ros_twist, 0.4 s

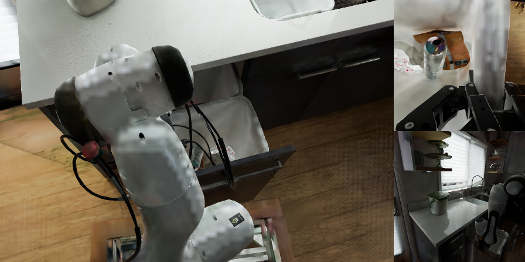R 372 68 -235, -13 -15 -98, -13 98 -13, 20. Camera -47 -1 855, 41 -5 -91, -13 -99 0

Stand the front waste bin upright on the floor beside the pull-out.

twist: {linear: {x: 0.001, y: 0.001, z: 0.135}, angular: {x: 0.00, y: 0.01, z: 0.00}}
gripper: {position: 0.000}
